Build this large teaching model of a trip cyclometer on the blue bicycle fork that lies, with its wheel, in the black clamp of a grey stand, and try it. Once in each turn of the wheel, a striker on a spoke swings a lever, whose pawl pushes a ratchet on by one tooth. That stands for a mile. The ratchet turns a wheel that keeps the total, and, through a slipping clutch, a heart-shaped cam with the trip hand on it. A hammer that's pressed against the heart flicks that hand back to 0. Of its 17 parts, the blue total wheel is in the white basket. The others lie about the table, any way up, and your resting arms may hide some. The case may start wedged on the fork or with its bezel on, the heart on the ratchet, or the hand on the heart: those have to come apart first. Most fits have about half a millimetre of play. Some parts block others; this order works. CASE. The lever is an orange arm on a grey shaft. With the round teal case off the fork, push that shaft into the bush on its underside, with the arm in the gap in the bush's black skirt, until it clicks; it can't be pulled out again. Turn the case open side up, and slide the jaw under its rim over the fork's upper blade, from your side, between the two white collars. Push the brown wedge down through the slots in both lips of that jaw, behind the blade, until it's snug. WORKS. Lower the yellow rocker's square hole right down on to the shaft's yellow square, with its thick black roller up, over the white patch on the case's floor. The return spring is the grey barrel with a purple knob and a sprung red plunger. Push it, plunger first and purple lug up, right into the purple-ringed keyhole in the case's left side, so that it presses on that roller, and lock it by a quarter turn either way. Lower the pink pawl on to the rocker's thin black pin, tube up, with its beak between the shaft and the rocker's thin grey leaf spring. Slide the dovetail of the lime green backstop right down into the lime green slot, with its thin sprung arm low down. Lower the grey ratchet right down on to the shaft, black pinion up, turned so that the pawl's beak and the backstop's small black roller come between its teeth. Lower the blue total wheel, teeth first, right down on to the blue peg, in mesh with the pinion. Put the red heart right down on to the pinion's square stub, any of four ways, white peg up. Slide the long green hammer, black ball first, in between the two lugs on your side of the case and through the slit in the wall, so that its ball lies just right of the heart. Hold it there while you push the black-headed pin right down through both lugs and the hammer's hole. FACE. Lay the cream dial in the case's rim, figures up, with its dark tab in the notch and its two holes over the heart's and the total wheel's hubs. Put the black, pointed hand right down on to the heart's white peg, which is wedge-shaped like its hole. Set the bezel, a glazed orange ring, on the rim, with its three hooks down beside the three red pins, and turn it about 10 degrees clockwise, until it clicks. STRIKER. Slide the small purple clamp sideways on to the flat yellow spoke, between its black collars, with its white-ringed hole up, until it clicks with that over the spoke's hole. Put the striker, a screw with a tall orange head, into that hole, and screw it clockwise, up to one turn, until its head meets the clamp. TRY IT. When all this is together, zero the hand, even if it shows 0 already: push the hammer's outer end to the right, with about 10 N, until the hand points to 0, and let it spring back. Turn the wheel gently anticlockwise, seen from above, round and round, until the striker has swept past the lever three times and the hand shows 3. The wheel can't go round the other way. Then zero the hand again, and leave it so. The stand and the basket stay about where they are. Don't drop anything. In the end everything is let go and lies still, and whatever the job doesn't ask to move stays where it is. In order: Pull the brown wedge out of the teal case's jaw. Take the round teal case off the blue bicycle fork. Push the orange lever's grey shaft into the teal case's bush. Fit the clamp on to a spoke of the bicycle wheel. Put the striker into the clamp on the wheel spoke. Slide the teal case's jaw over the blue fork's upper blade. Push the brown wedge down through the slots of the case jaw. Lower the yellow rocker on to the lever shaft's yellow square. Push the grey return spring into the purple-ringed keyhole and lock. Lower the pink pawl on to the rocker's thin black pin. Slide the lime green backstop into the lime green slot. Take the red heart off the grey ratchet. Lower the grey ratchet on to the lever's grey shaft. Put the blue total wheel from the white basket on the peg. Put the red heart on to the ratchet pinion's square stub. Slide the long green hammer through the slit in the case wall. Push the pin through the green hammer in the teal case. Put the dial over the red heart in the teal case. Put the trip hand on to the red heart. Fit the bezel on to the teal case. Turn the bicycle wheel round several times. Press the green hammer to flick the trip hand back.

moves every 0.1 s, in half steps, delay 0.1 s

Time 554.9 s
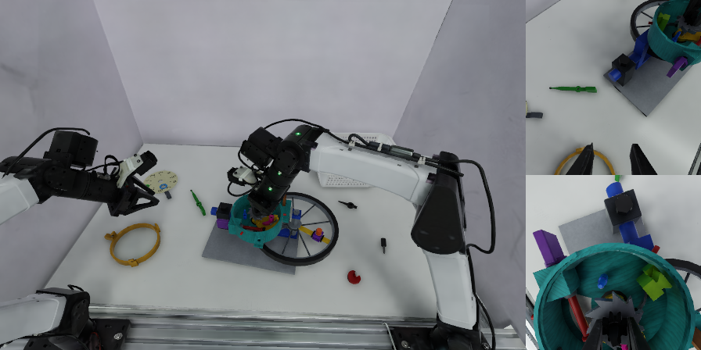C541 R499627359470594517550501587021 L436616361561568541556500417025

R502494501
R503496499
R503498499
hold
